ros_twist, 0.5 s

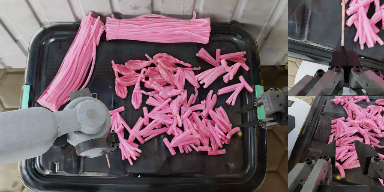R 345 -185 152, -13 75 -64, 99 17 0, 30. L 279 144 86, -2 -5 -100, 28 -96 5, 2. Camera 95 48 1150, 30 0 -95, -1 -100 0

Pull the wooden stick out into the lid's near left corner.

right_twist: {linear: {x: 0.001, y: 0.000, z: 0.001}, angular: {x: 0.00, y: 0.00, z: 0.00}}
right_gripper: {position: 0.030}
left_twist: {linear: {x: -0.005, y: 0.133, z: -0.011}, angular: {x: 0.04, y: -0.07, z: -0.19}}
left_gripper: {position: 0.000}
